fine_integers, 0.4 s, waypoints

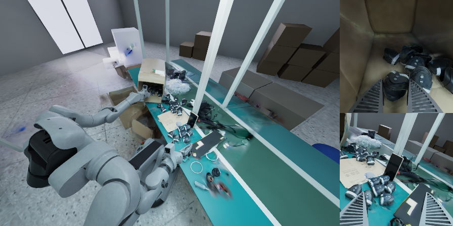R 356 -255 186, 92 1 -40, 14 -94 31, 119. L 811 410 70, 75 43 -50, 41 -90 -15, 52. Camera -2 -358 871, 59 33 -73, 50 -87 1
35592,-25533,18552,24451,4267,16104,11868,81120,41000,6980,-24292,-4213,-13310,5199

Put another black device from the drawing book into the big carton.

35592,-25533,18552,24451,4267,16104,11867,82144,41628,7409,-24219,-4225,-13384,4858
